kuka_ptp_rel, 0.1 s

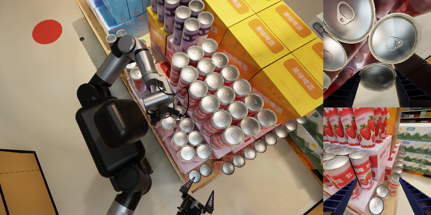R joints 75 -51 -51 -126 11 -43 -11, 245 -401 226, 88 40 -24, 42 -91 0, 103. L joints -115 46 -69 -116 115 90 36, 225 20 209, -1 0 -100, -72 -69 0, 77. Camera 132 -195 1145, 14 25 -96, 87 -50 0

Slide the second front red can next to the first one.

L: PTP_REL {A1 0.06, A2 -0.03, A3 -0.06, A4 -0.03, A5 -0.08, A6 -0.05, A7 0.00}
L: GRIP(65.7)
